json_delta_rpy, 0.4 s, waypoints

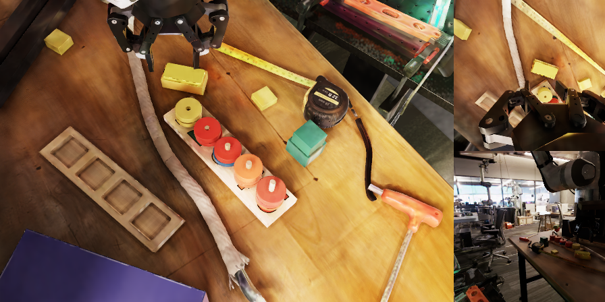R 549 -95 73, 2 -3 -100, -73 69 -4, 52. Camera 780 204 537, -34 -30 -89, -67 75 1

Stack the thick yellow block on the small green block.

{"arm": {"position": {"x": 37.4, "y": -115.6, "z": -7.2}, "rotation": {"roll": 1.9, "pitch": 1.2, "yaw": 31.4}}}
